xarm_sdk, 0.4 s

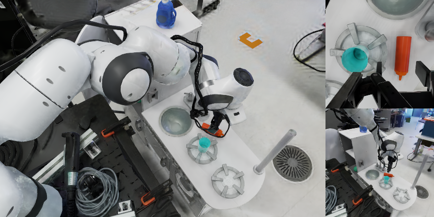R 673 40 116, -7 11 -99, 81 59 1, 56. Camera 225 -308 1113, 27 45 -86, 86 -51 0
arm.set_servo_cartesian([673.4, 39.7, 116.1, 179.7, -7.3, 126.1])
arm.set_gripper_position(542)

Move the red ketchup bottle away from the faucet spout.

arm.set_servo_cartesian([700.3, 34.0, 103.9, 180.8, -7.2, 124.3])
arm.set_gripper_position(544)
